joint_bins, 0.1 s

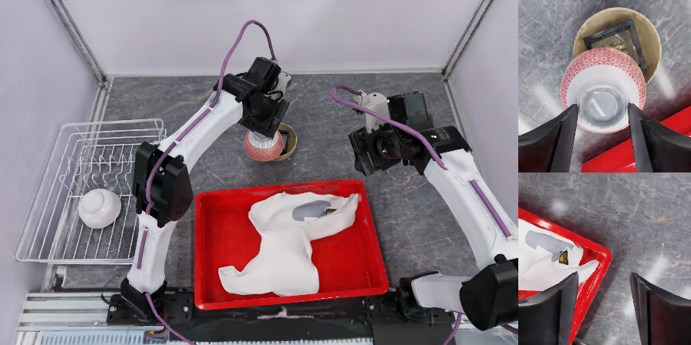R joints 13 74 69 -49 -9 -13, 299 -212 199, 52 30 -80, 50 -87 0, 56. L joints -32 126 119 -55 -2 -3, 430 29 137, 40 -24 -88, -50 -86 0, 49. Camera -152 15 957, 48 3 -87, 0 -100 -3

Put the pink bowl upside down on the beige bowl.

128 128 128 128 128 128 169 128 128 127 129 128 128 22
